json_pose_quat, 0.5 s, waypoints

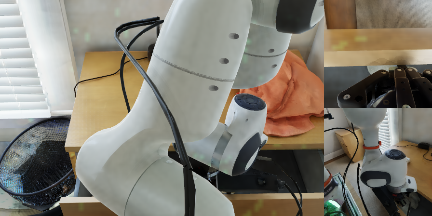R 271 -209 -69, -2 3 -100, 5 100 3, 0. Camera -316 -3 820, 73 -3 -69, -4 -100 0
{"arm": {"position": [0.271, -0.209, -0.069], "rotation": [0.010, -0.024, -1.000, -0.014], "gripper": 0.000}}

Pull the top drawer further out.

{"arm": {"position": [0.233, -0.206, -0.063], "rotation": [0.062, -0.021, -0.996, -0.055]}}
